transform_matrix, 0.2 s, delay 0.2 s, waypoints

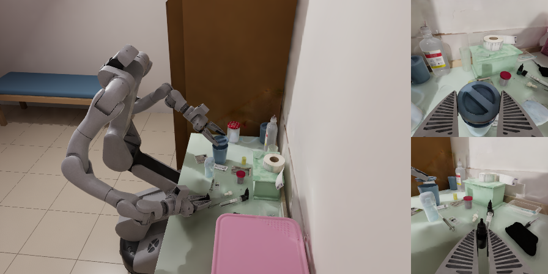R 395 -297 77, 69 62 -37, 67 -74 1, 20. L 427 87 157, 78 -25 -57, -30 -95 0, 91. Camera 490 -1305 1122, -8 82 -56, 99 10 0
right matrix: 0.271 0.672 0.689 0.395 0.255 -0.740 0.622 -0.297 0.928 0.007 -0.372 0.077; gripper: 0.020
left matrix: 0.542 -0.303 0.784 0.427 -0.173 -0.953 -0.248 0.087 0.823 -0.001 -0.569 0.157; gripper: 0.091

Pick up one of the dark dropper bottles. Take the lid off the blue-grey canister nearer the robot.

right matrix: 0.287 0.673 0.681 0.392 0.259 -0.739 0.621 -0.297 0.922 -0.002 -0.387 0.080; gripper: 0.011
left matrix: 0.536 -0.302 0.788 0.427 -0.172 -0.953 -0.249 0.087 0.826 -0.002 -0.563 0.162; gripper: 0.081
